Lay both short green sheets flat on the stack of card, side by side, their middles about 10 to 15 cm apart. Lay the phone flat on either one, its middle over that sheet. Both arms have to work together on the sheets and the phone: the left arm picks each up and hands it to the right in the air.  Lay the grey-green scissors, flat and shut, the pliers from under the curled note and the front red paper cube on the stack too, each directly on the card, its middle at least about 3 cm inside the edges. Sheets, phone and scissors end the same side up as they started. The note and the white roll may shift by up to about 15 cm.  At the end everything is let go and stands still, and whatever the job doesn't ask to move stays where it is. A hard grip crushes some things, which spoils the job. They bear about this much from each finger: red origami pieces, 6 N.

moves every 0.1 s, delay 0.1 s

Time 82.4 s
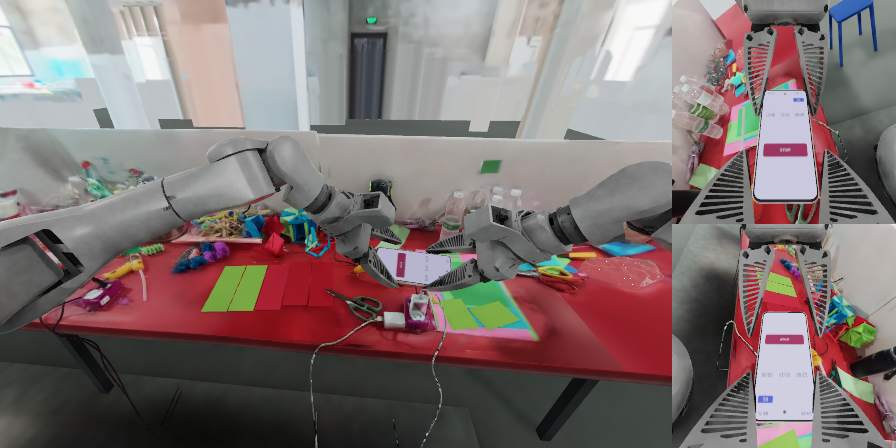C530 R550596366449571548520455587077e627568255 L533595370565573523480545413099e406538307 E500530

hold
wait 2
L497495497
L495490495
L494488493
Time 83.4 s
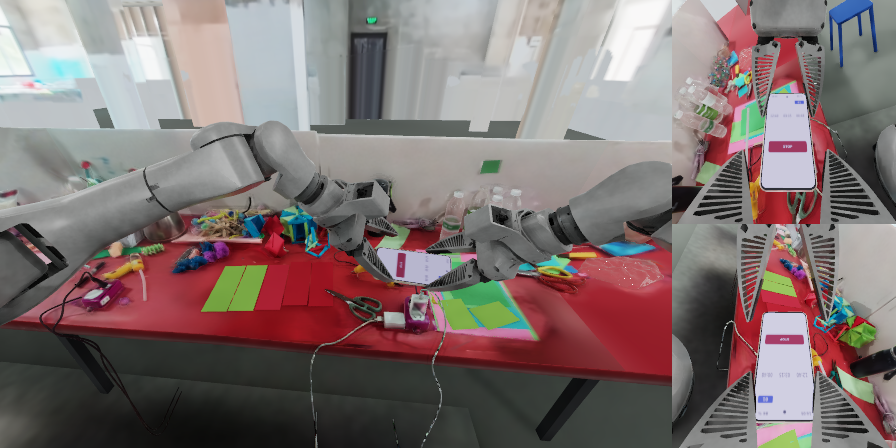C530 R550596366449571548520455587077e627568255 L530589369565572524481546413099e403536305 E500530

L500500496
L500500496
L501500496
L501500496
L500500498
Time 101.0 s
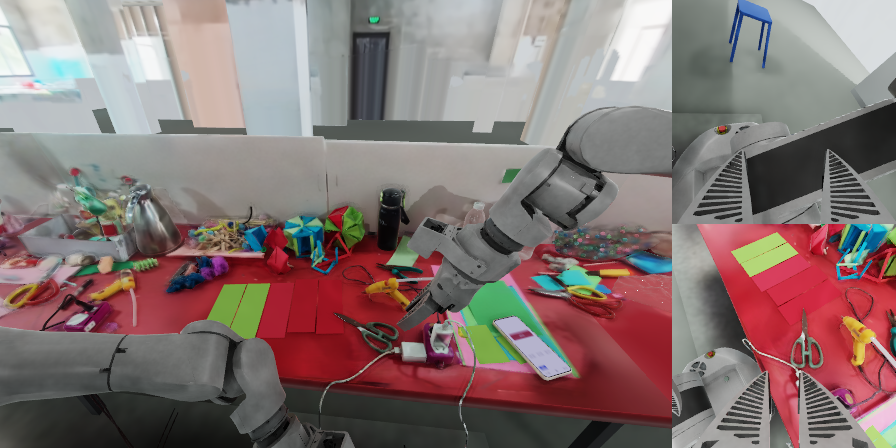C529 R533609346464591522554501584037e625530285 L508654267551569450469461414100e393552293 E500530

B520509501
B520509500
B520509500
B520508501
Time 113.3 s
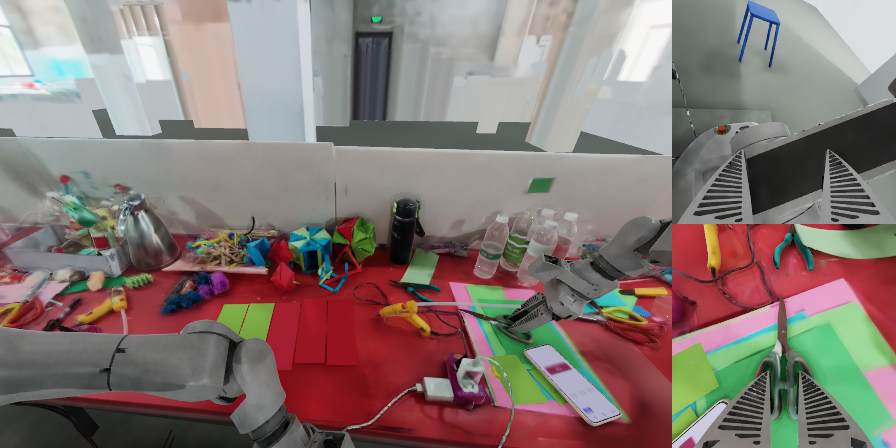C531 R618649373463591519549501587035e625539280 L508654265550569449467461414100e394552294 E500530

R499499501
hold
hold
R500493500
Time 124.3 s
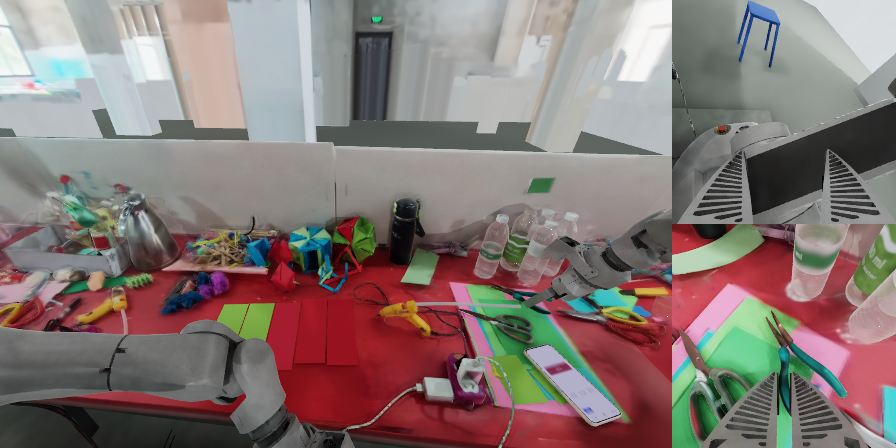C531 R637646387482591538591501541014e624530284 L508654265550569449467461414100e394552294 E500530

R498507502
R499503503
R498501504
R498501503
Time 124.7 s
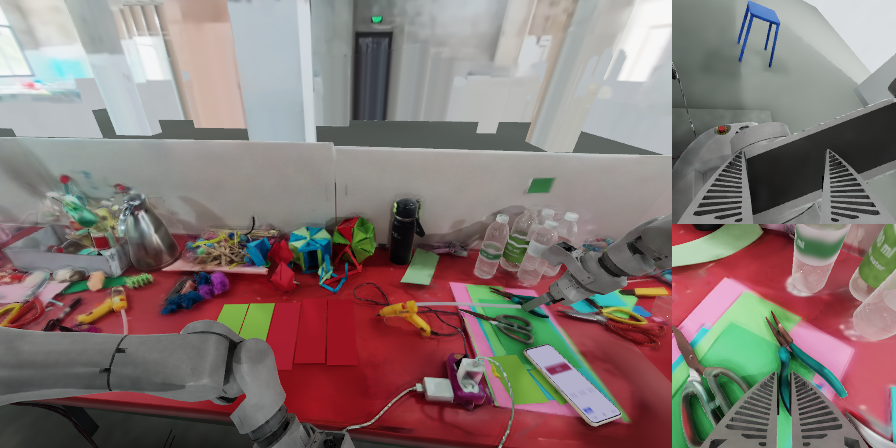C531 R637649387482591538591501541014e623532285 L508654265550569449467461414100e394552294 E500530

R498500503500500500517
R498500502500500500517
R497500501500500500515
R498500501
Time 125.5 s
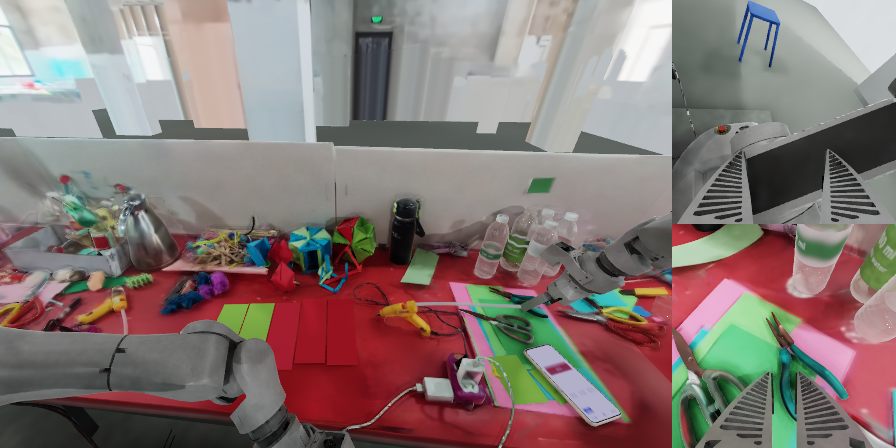C531 R636649388482591538591501541029e623532285 L508654265550569449467461414100e394552294 E500530

R500488500
R501484500
R503485498
R503485498
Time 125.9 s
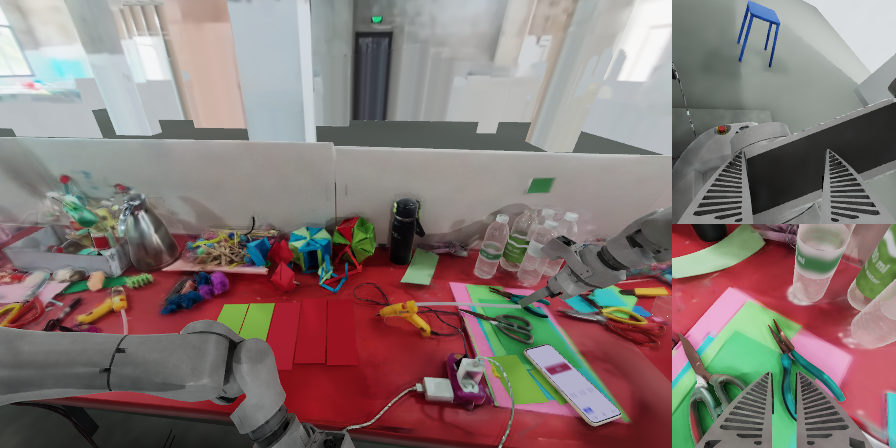C531 R636644389482590539591501541029e624530284 L508654265550569449467461414100e394552294 E500530

R502491498
R502491498499500499540
R502489496499500499540
R502492497500500500538e503500495
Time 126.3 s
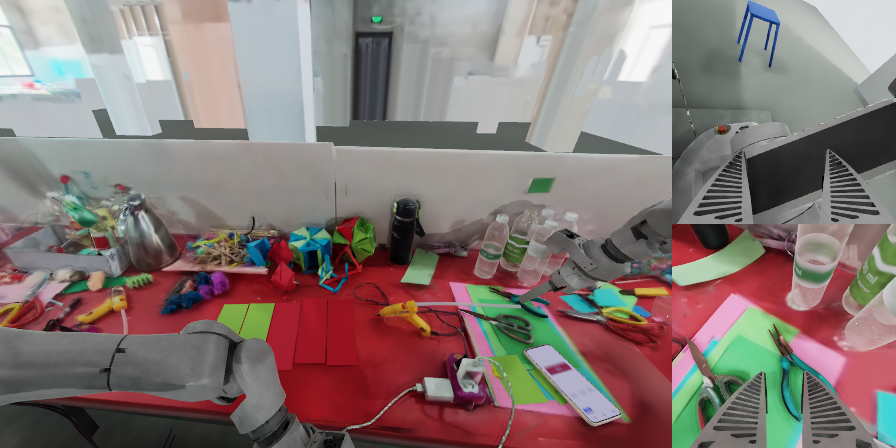C531 R636639389482590539591501541065e624528284 L508654265550569449467461414100e394552294 E500530

R502497498500500500519e502504496
R501502497499500500509
R501504496
R501502498
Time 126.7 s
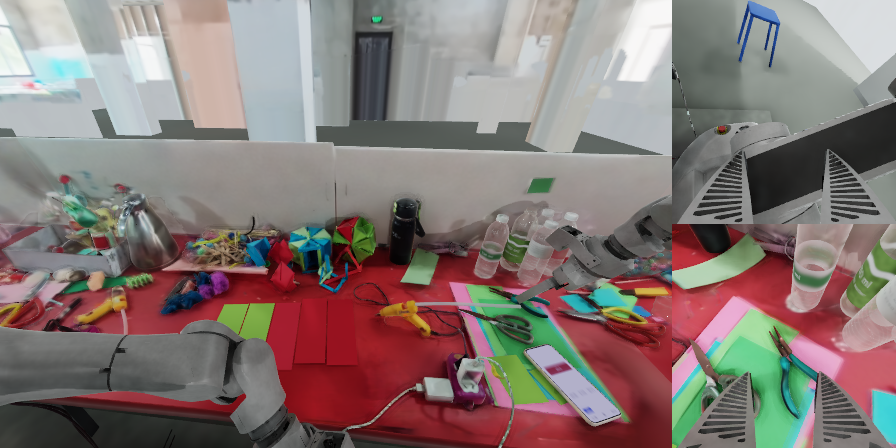C531 R636638388482590539591501541082e625528283 L508654265550569449467461414100e394552294 E500530

R501501498
hold
hold
hold
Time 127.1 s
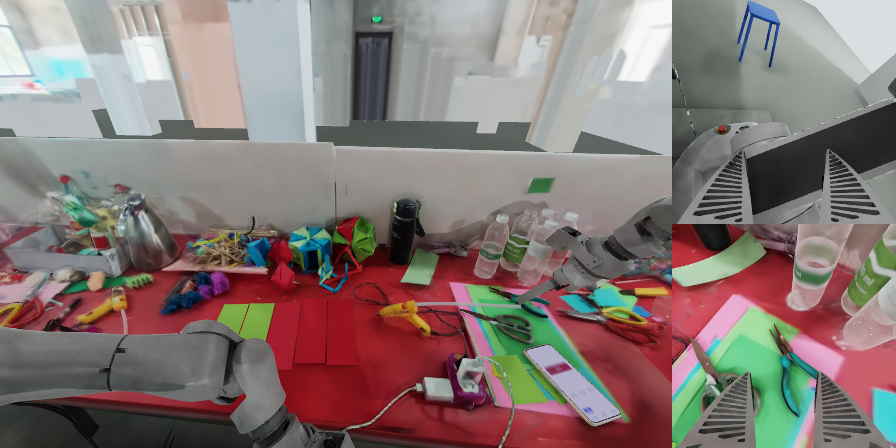C531 R636638388482591538591501541082e624527284 L508654265550569449467461414100e394552294 E500530

hold
R486496510501498500500e497498504
R447485534504492499500e489492518
R391472558506485499500e476486535
R336462564507478500500e462481548
R387478535504484500500e473488532
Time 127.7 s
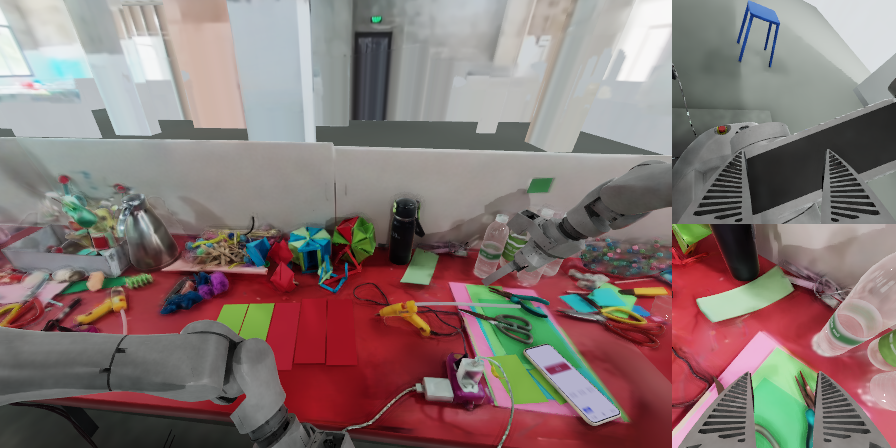C531 R599627409476588542583495556082e617523294 L508654265550569449467461414100e393552294 E500530

R370483515503482499500e466488532
R320476504505476499500e449484540
R361482495503480500500e461488528
R373491473501481499500e459491524
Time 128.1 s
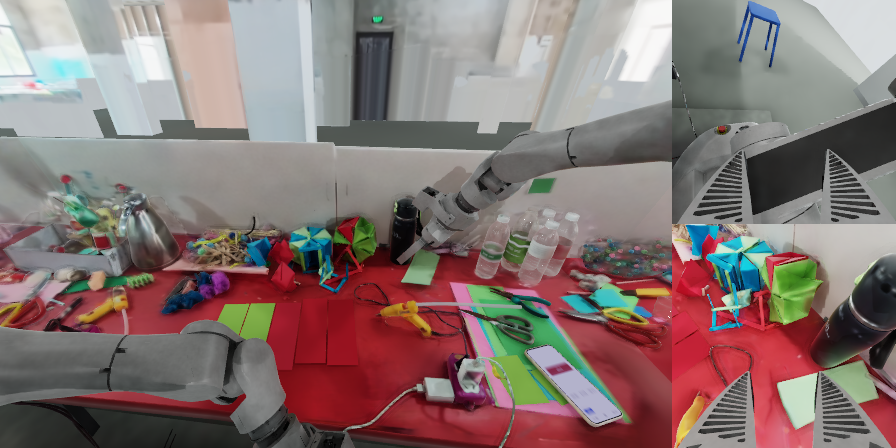C531 R542619414465585539564492576082e601518308 L508654265551569449467461414100e393552294 E500530

R354489457502479498500e450491525
R392493461501483499500e464494517
R427501460500487499500e473496510
R445500469500491499500e478497507
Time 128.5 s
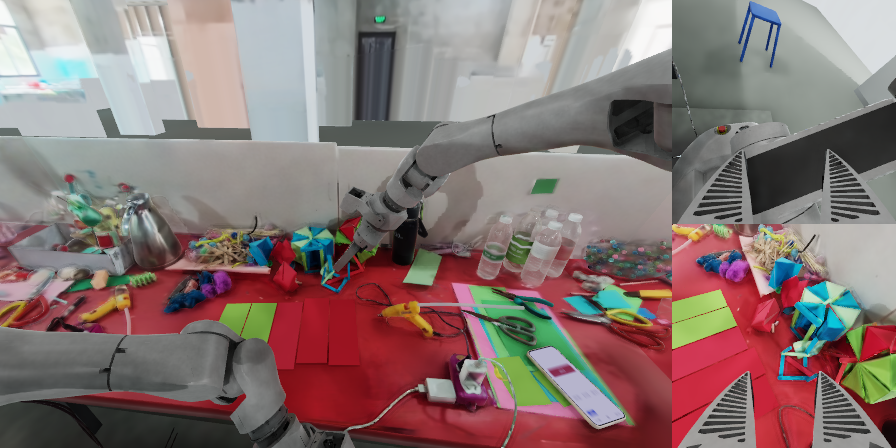C531 R502615402460585534547488588082e588515314 L508654265550569449467461414100e394552294 E500530

R461499477500494500500e485498505
R492503493
R499502498
hold
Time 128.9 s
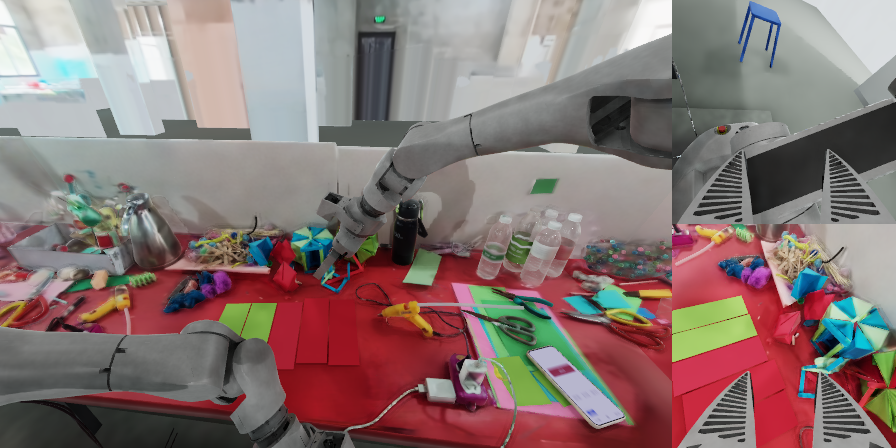C531 R493615397458585532542487590082e584514316 L508654265550569449467461414100e394552294 E500530

hold
R499501498
hold
hold
hold
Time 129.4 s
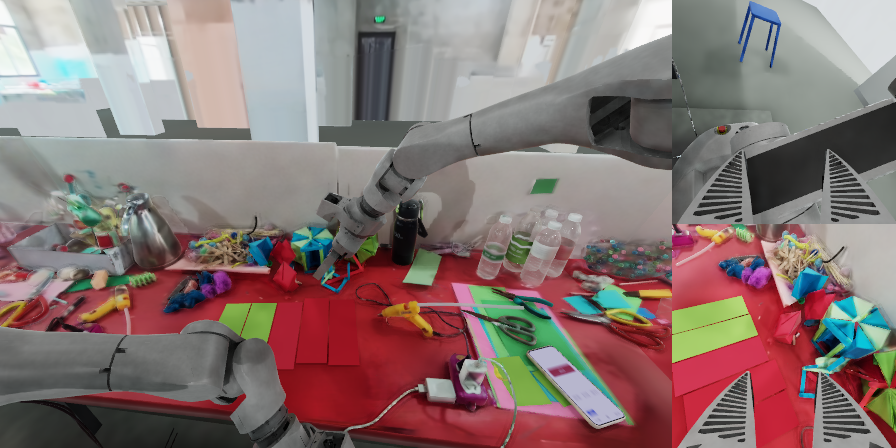C531 R492615396458585531542488590082e583517316 L508654265550569449467461414100e394552294 E500530

hold
R492505504500501502500e496507502
R472517515501505507500e486524507
R448530527503510512500e474544511
R437543529502514515500e465560509
R440550524500517516500e463566503
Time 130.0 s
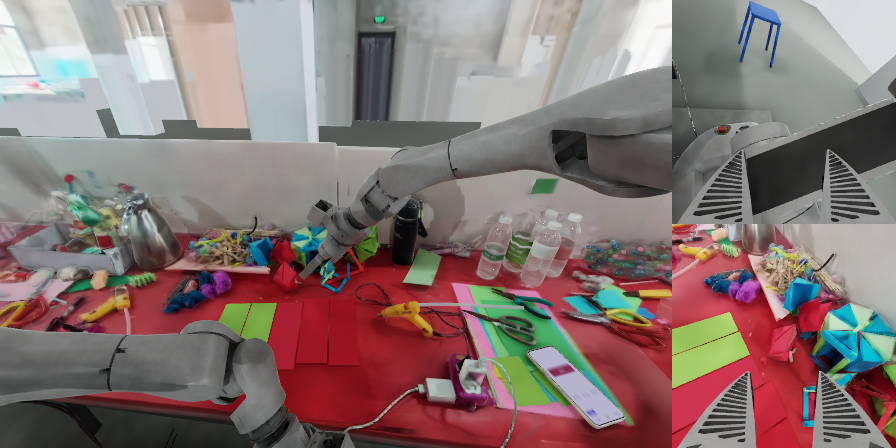C531 R477625407451578540555492583082e576528318 L508654265550569449467461414100e394552294 E500530

R453548517499516514500e468559497
R471534508499511509500e479540495
R487514502500505504500e491518497
R495502500
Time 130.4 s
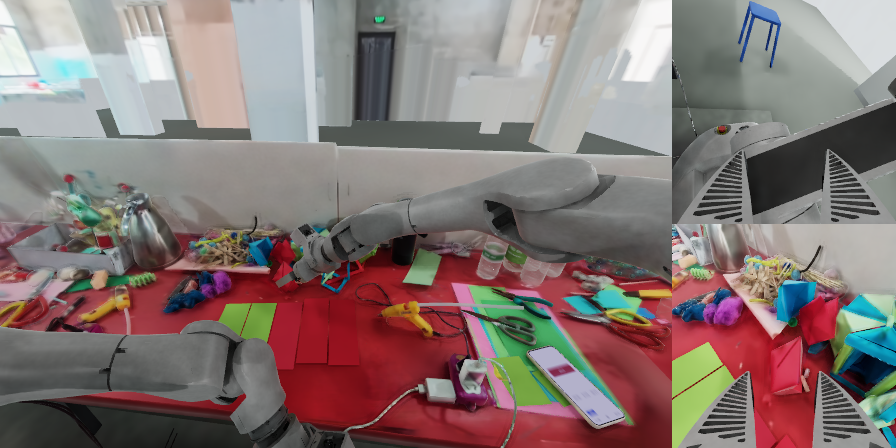C531 R465639411449572548569500573082e567545319 L508654265550569449467461414100e394552294 E500530

R497497501
R497497501
R497497502
R498497502
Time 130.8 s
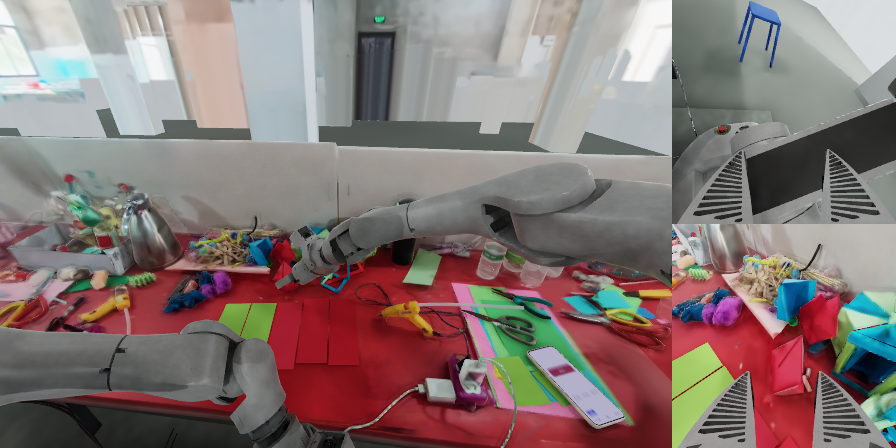C531 R465639411449571548569500573082e567546318 L508654265550569449467461414100e394552294 E500530

R498498501
hold
hold
hold
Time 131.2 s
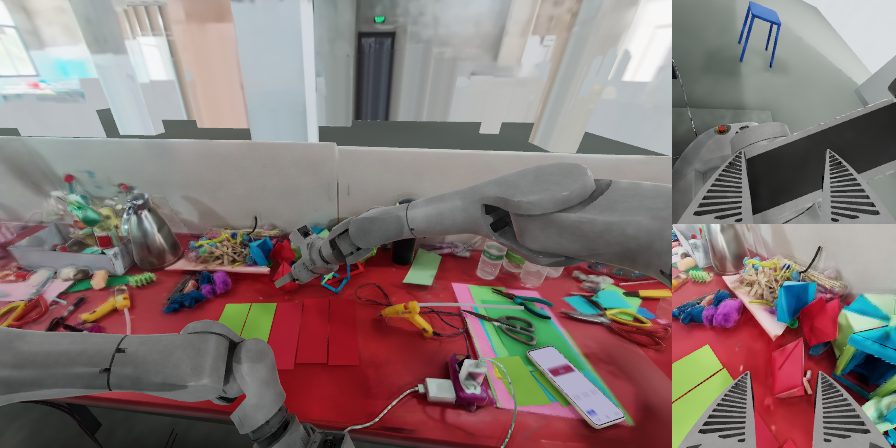C531 R464638412449571548569500573082e566547318 L508654265550569449467461414100e394552294 E500530

hold
R499502502e497502500
R497509507e488509498
R493516512e478516496
R491521513e470521493
R491522510e469522491
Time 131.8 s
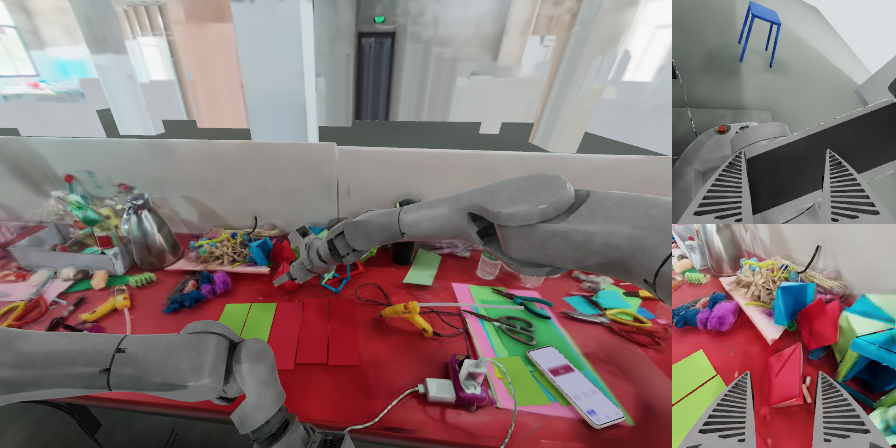C531 R461641417448570549569501572082e560551317 L508654265550569449467461414100e394552294 E500530

R493521506e472520490
R496516501e481513493
R500511498e492506496
R503507498
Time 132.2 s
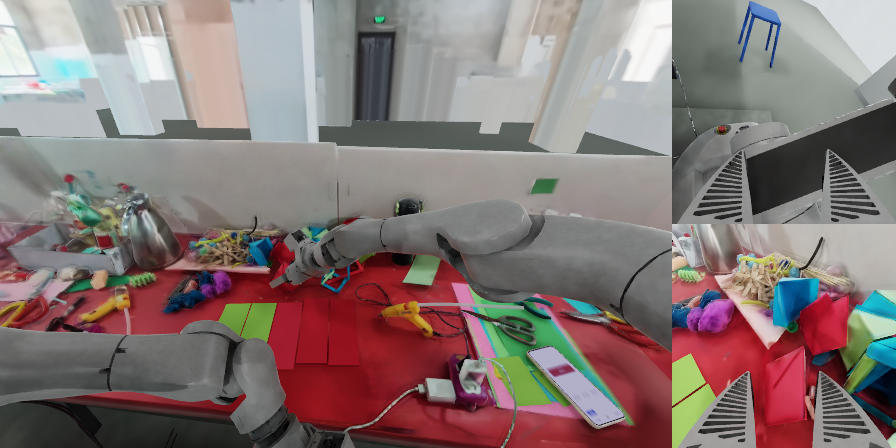C531 R458646419448570549569501572082e552556315 L508654265550569449467461414100e394552294 E500530

R505505498
R505505498
R505505499
R505504500
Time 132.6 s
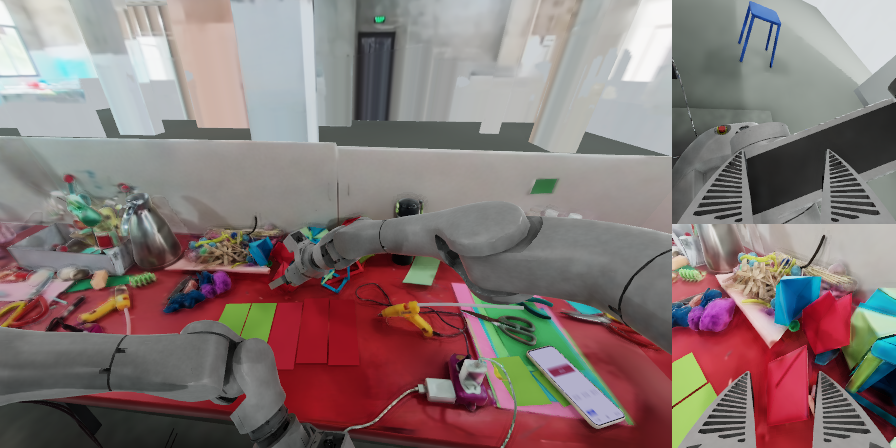C531 R458646418448570549569501572082e552556315 L508654265550569449467461414100e394552294 E500530

R503502500
R501502499
hold
hold
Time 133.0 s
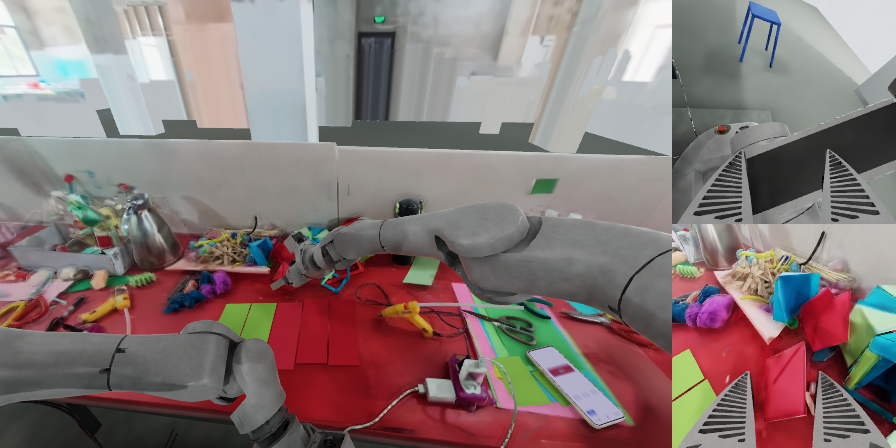C531 R459647418448571549569500573082e551557315 L508654265550569449467461414100e394552294 E500530

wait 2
R500500500500500500469
R500500500500500500469
R500500500500500500486
hold
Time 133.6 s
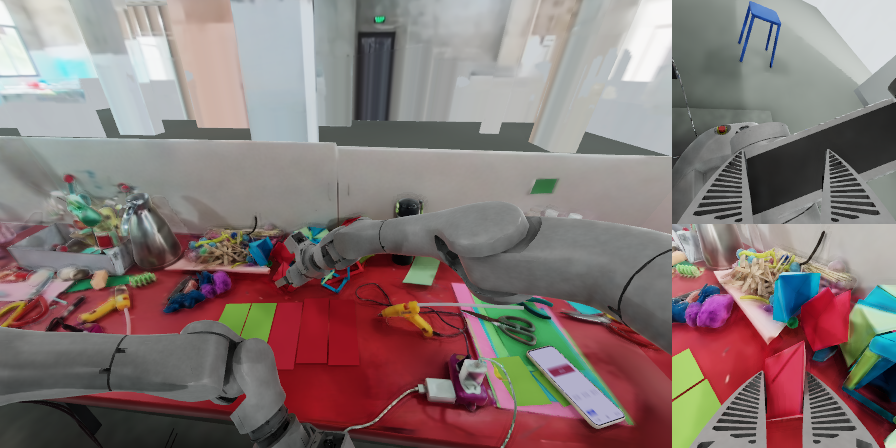C531 R459647418449571549569500573050e551557315 L508654265550569449467461414100e394552294 E500530

hold
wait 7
R500500500500500500495
R500500500500500500495
hold
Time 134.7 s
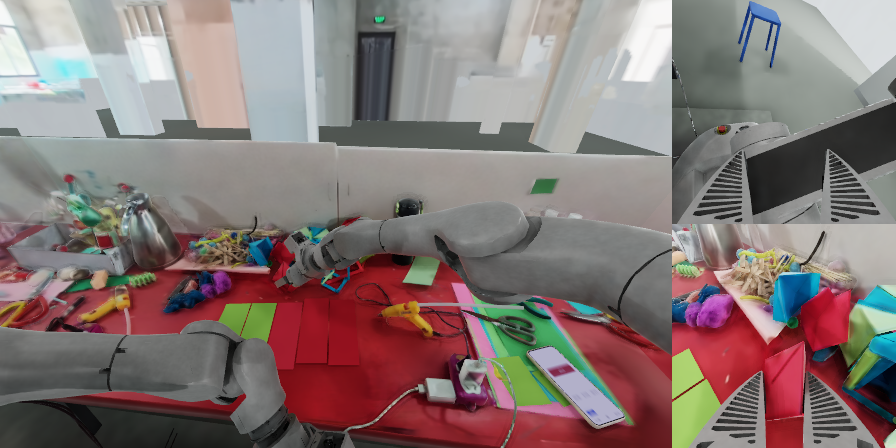C531 R459647418449571549569500573047e551557315 L508654265550569449467461414100e394552294 E500530

hold
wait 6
R500500500500500500505
R500500500500500500505
hold
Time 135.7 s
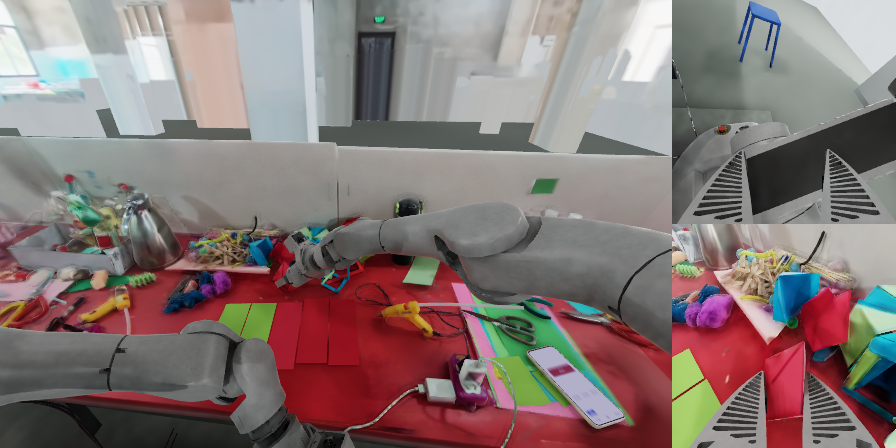C531 R459647418449571549569500573050e551557315 L508654265550569449467461414100e394552294 E500530

hold
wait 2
R500500500500500500495
R500500500500500500495
hold
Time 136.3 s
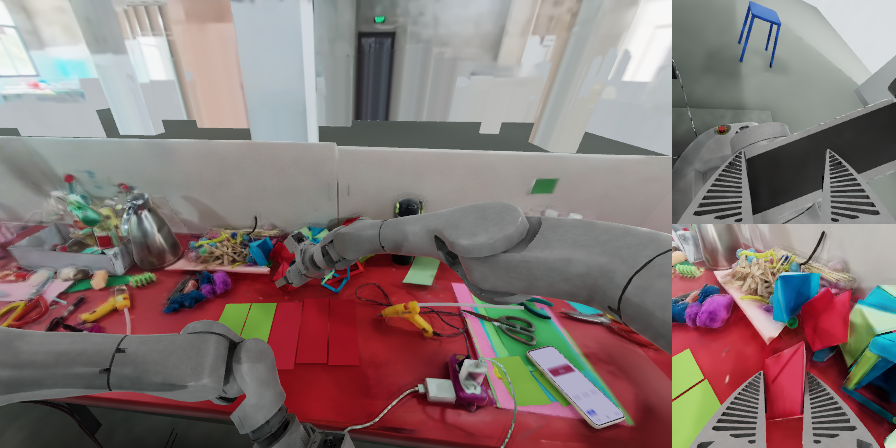C531 R459647418449571549569500573046e551557315 L508654265550569449467461414100e394552294 E500530

hold
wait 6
R500500500500500500505
R500500500500500500505
hold
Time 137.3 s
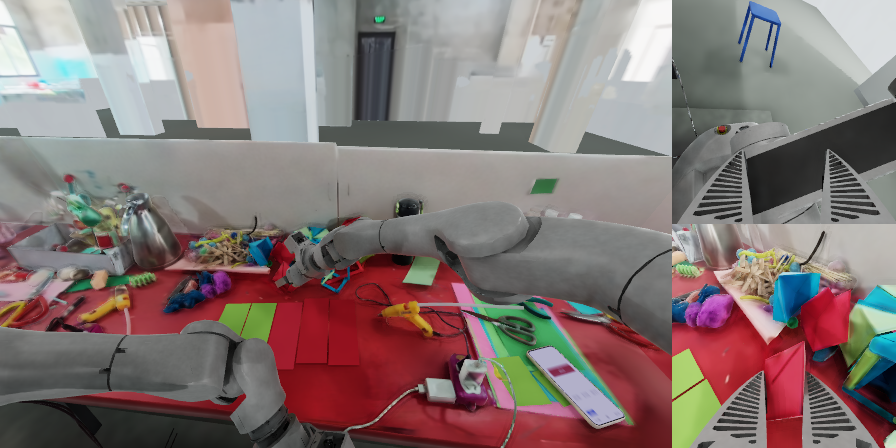C531 R459647418449571549569500573049e551557315 L508654265550569449467461414100e394552294 E500530

hold
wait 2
R500500500500500500495
R500500500500500500495
hold
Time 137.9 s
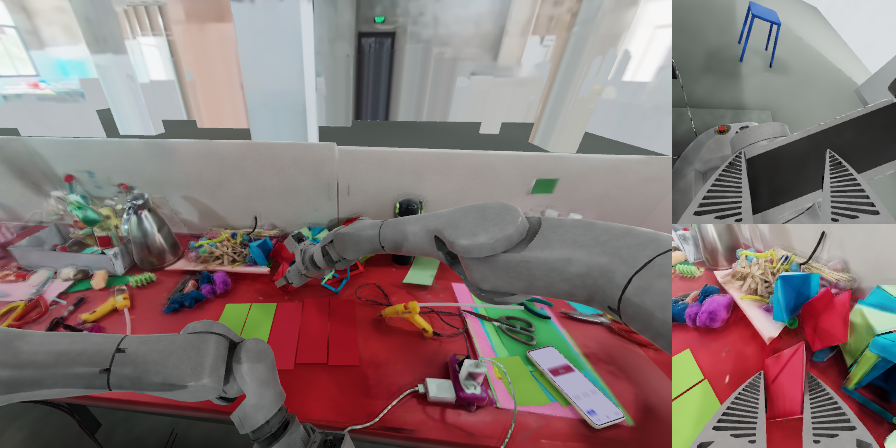C531 R459647418449571549569500573046e551556315 L508654265550569449467461414100e394552294 E500530

hold
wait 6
R501494499
R502488498
R503483499
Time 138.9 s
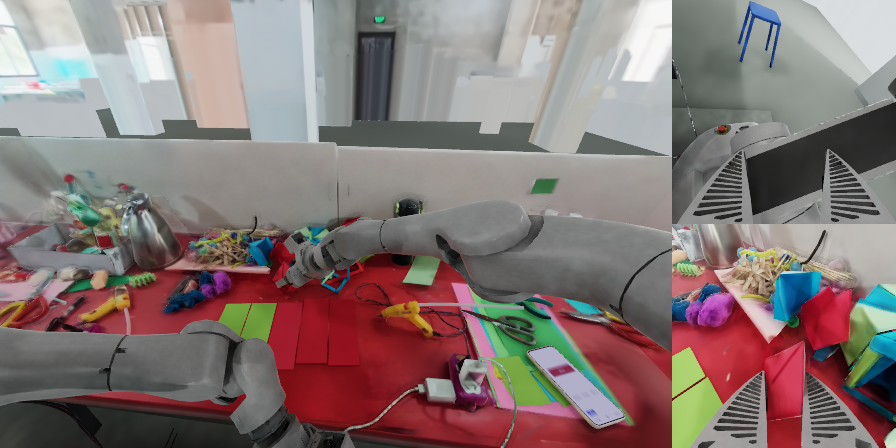C531 R460646417449571548568500573046e553555315 L508654265550569449467461414100e394552294 E500530

R502480500
R501479500
R500479500
R499484501
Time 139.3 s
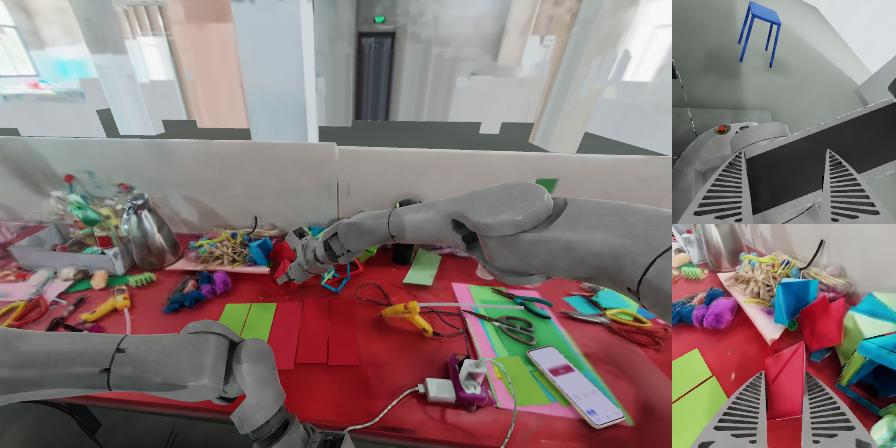C531 R461640416449571548568500573046e558550317 L508654265550569449467461414100e394552294 E500530

R498490502
R498494502
R497495501
R497495501
R497494502
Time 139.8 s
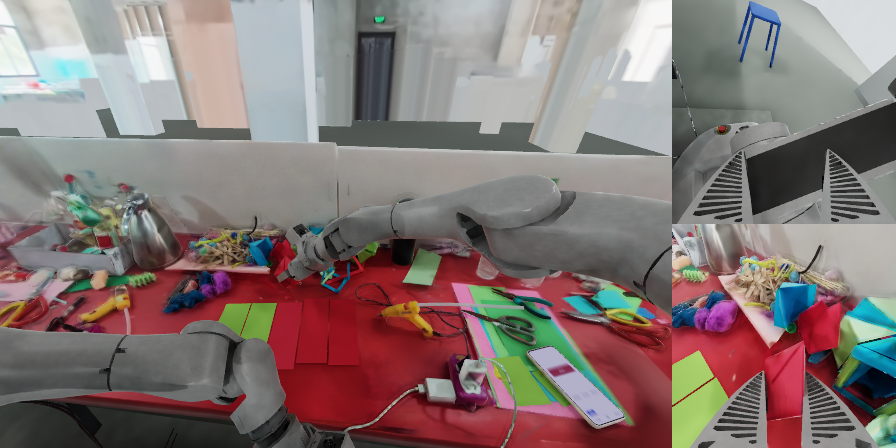C531 R461640416449571548569500573046e559549318 L508654265550569449467461414100e394552294 E500530

R498496501
R499498501
hold
hold
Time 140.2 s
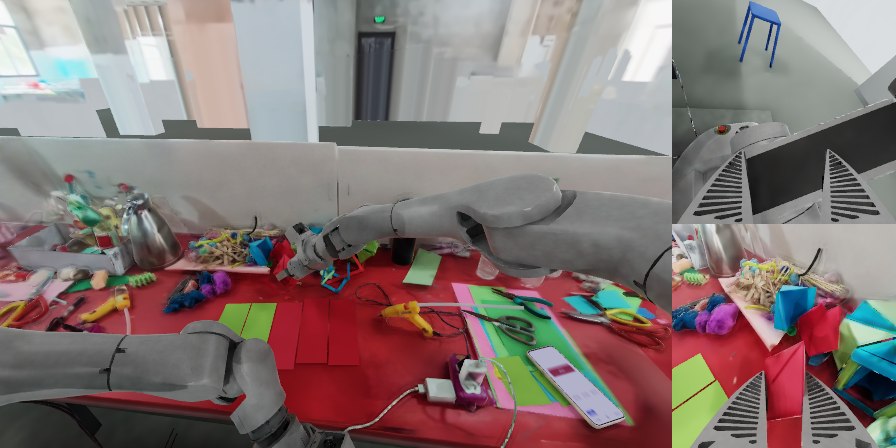C531 R461639417449571548569500573046e561549318 L508654265550569449467461414100e394552294 E500530

R503499499499500501500e505499500
R511498497497500504500e516499501
R522495494494501507500e531498501
R532489493493502510500e545497499
R538480491492502513500e555495495
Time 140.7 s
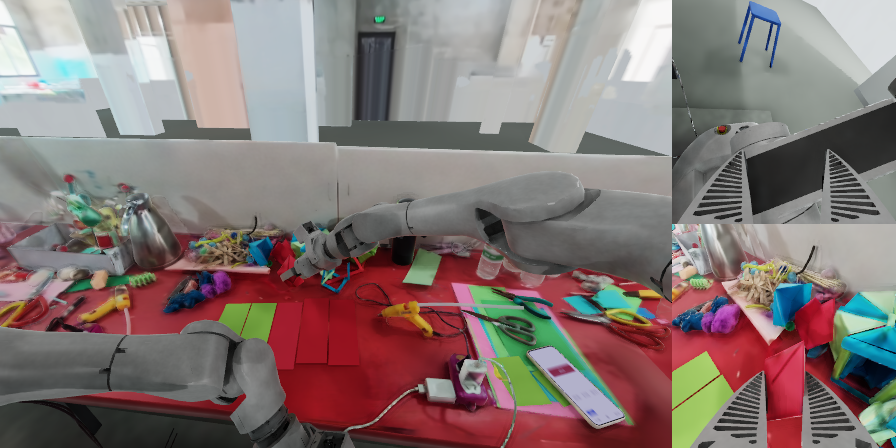C531 R467637413443570544569511572046e570548317 L508654265550569449467461414100e394552294 E500530

R541470490493502516500e561495489
R542460489494502517500e563494483
R542453488496502517500e561494478
R539450488498502517500e555495474
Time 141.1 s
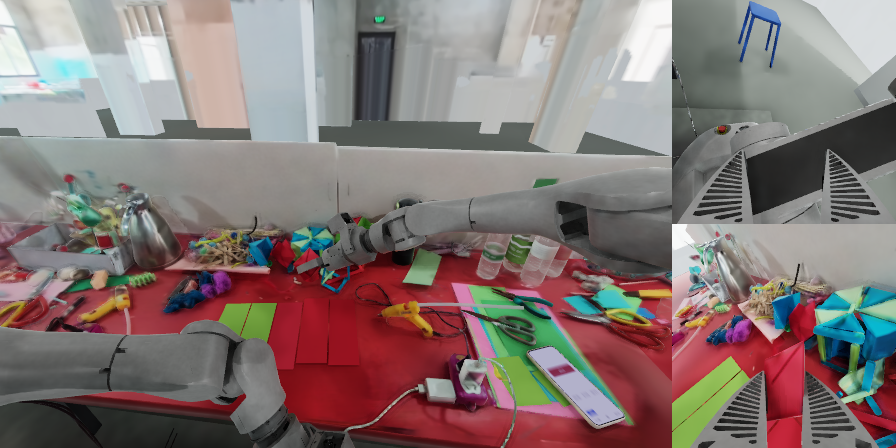C531 R482622407429558538564533569046e592546311 L508654265550569449467461414100e394552294 E500530

R534452488499501515500e546496474
R526460490500501511500e534496478
R517475495501501506500e520497485
R507488498e509499493
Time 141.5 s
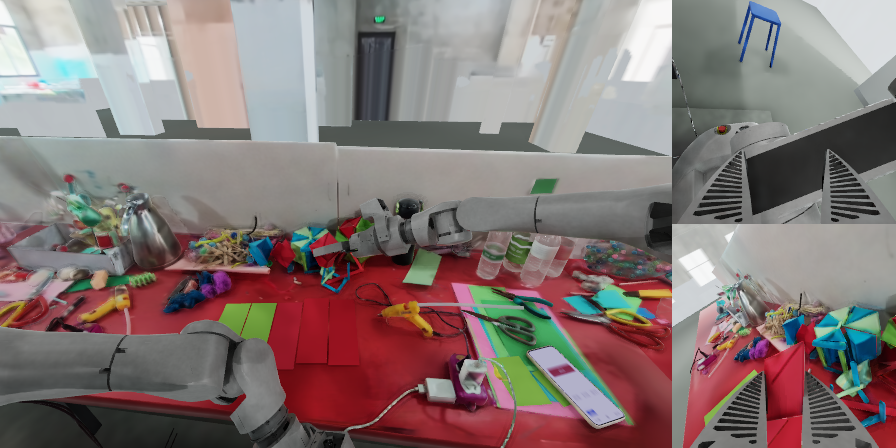C531 R492608402421547539559543568046e606545304 L508654265550569449467461414100e394552294 E500530

R501495500
R499498500
hold
hold
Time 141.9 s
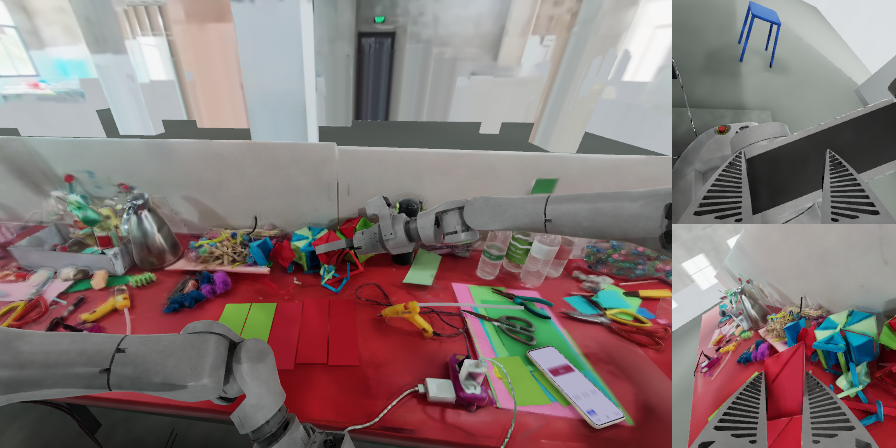C531 R492606402421546539559544568046e608544302 L508654265550569449467461414100e394552294 E500530

R511502507502501500500e502501498
R543510524505503497500e508502493
R588525539509506492500e515503485
R628538542511507487500e522504478
R655546530510506483500e525505472
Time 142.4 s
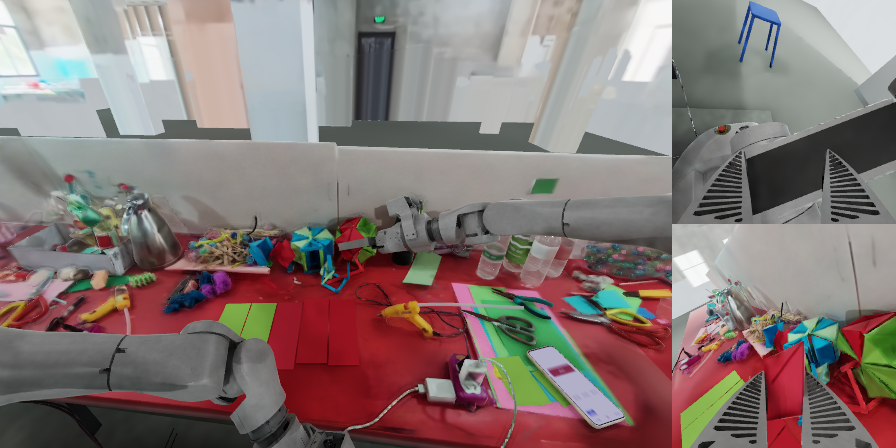C531 R521613414427549548566529570046e612545297 L508654265550569449467461414100e394552294 E500530

R601530514505504489500e515503482
R606534498503503488500e515503480
R632545479502499482500e518503474
R601533484501502486500e513502480
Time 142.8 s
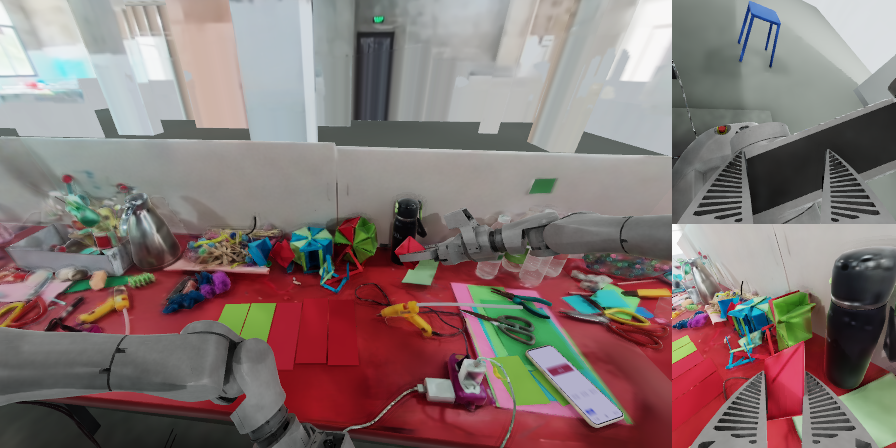C531 R570628414440560553571510570046e619546289 L508654265551569449467461414100e394552294 E500530

R586528475499501488500e511501482
R588532463497498487500e510502482
R577525469497500489500e508502485
R532511486498500495500e503501493
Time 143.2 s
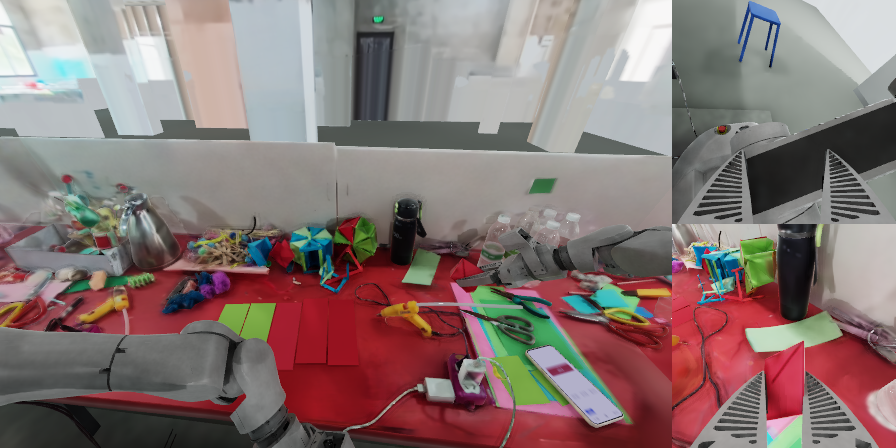C531 R602638403450569552572500569046e623547282 L508654265550569449467461414100e394552294 E500530

R508506494
R502504497
R501503497
R501503497
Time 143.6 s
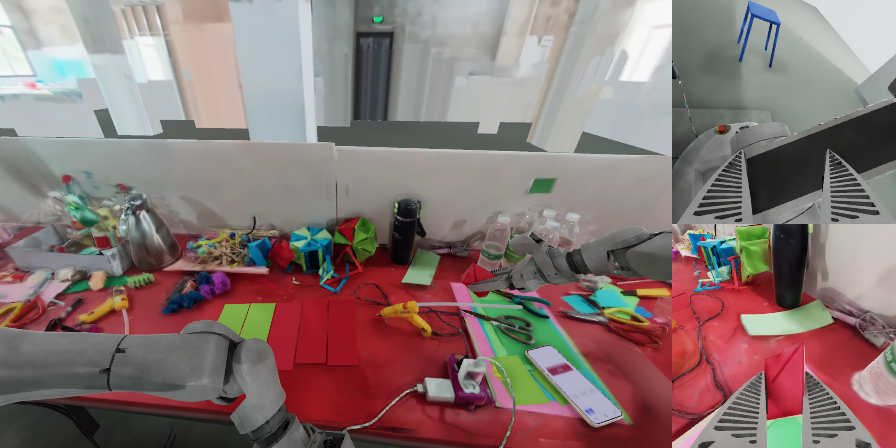C531 R603638402450570551572500570046e624547281 L508654265550569449467461414100e394552294 E500530

R501503498
R501503498
R501502499
hold
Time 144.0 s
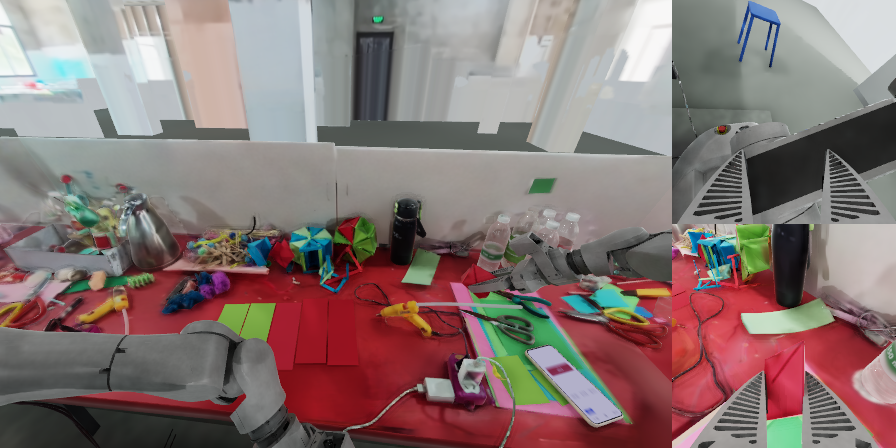C531 R604639401451571550572500570046e624547281 L508654265550569449467461414100e394552294 E500530

hold
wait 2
R500506500
R499512500
R497514501
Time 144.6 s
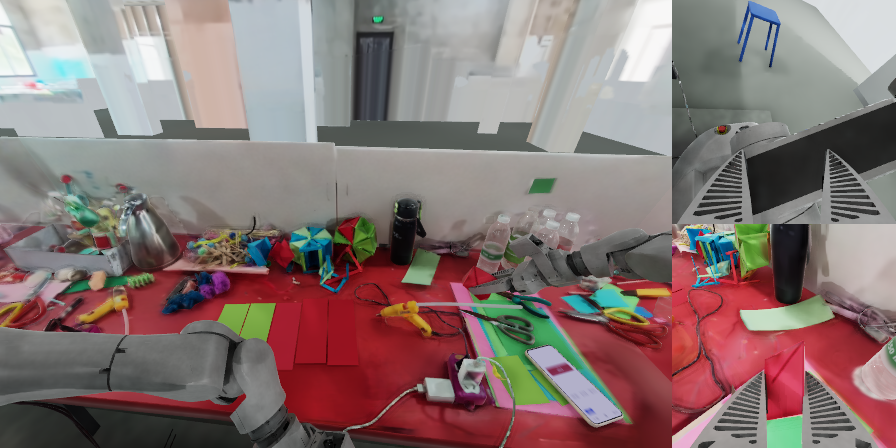C531 R604642400451572550572500570046e623548282 L508654265550569449467461414100e394552294 E500530

R497511502
R498506502
R498502502
R497500502
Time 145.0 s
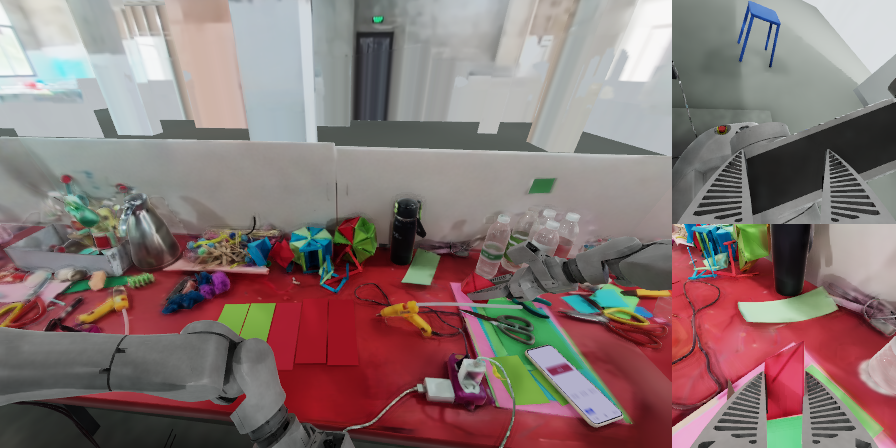C531 R604646400451572550572500570046e622550283 L508654265550569449467461414100e394552294 E500530

R497500502
R498499502501500501526
R498499502501500501526
R498498502501500501515
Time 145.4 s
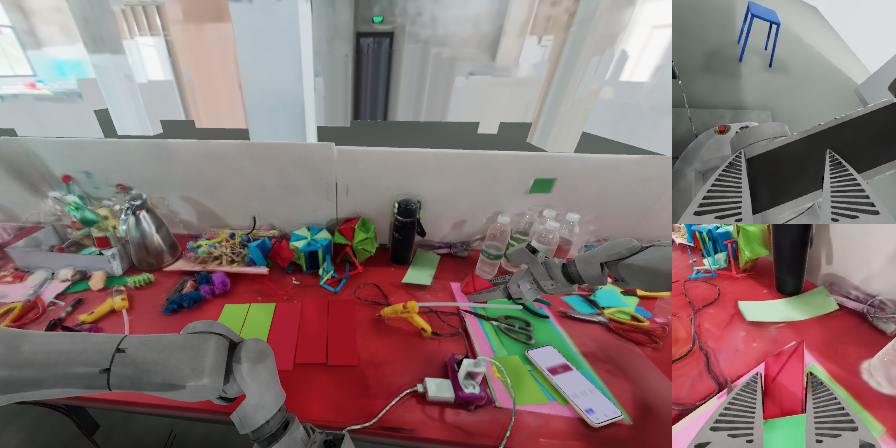C531 R604647400451572550572501570069e622551283 L508654265550569449467461414100e394552294 E500530

R498497502
R498497503
R499497502
hold
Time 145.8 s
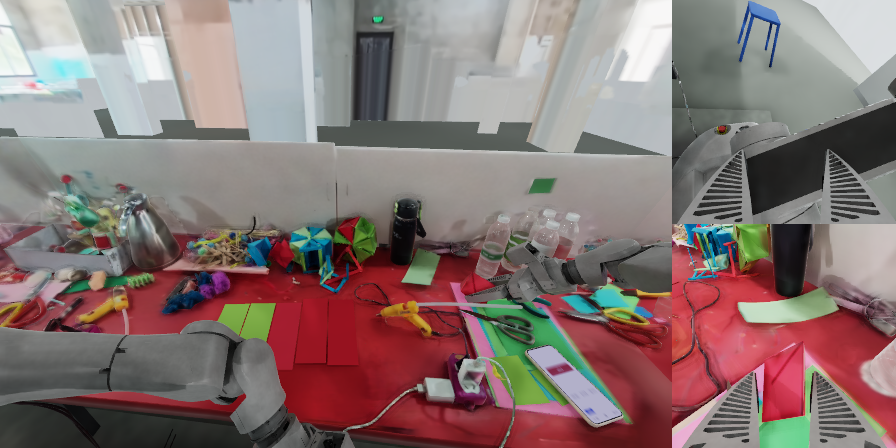C531 R604646401451571550572501570070e622551282 L508654265550569449467461414100e394552294 E500530

R502494498
R504489496
R507487494
R509490492
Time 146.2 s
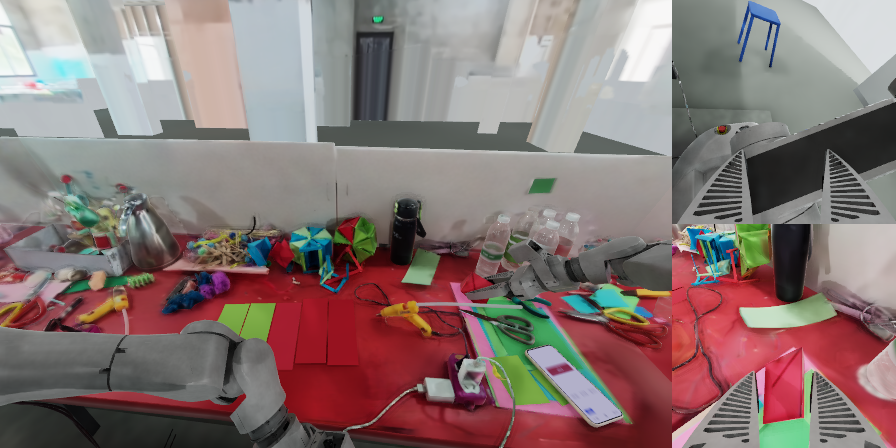C531 R604641400450570551572500570070e623549280 L508654265550569449467461414100e394552294 E500530

R509491491
R508490491
R508490491
R508492493
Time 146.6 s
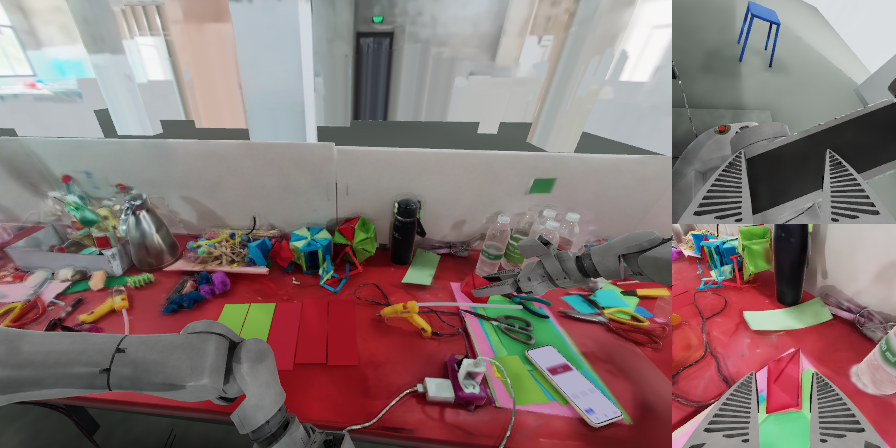C531 R606637398450570551572500570070e625546278 L508654265550569449467461414100e394552294 E500530

R508493493
R508492492
R508491491
R509490491
